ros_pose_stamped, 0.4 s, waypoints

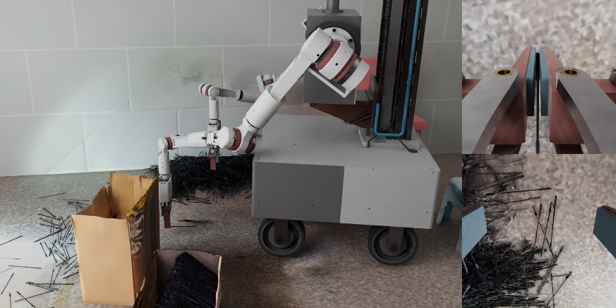R 432 -227 163, -1 1 -100, 0 100 1, 77. L 563 84 43, 0 -2 -100, 14 -99 2, 3. Camera 87 1765 953, 13 -93 -34, -99 -14 0
right_pose: {position: {x: 0.4319, y: -0.2266, z: 0.1631}, orientation: {x: 0.001, y: -1.000, z: -0.005, w: 0.005}}
right_gripper: {position: 0.0768}
left_pose: {position: {x: 0.5631, y: 0.0843, z: 0.0434}, orientation: {x: 0.997, y: 0.070, z: -0.002, w: 0.009}}
left_gripper: {position: 0.0032}

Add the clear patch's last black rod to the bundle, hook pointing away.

right_pose: {position: {x: 0.4319, y: -0.2267, z: 0.1628}, orientation: {x: 0.002, y: -1.000, z: -0.005, w: 0.005}}
right_gripper: {position: 0.0777}
left_pose: {position: {x: 0.5351, y: 0.0097, z: 0.0294}, orientation: {x: 0.999, y: 0.007, z: -0.006, w: 0.035}}
left_gripper: {position: 0.0004}
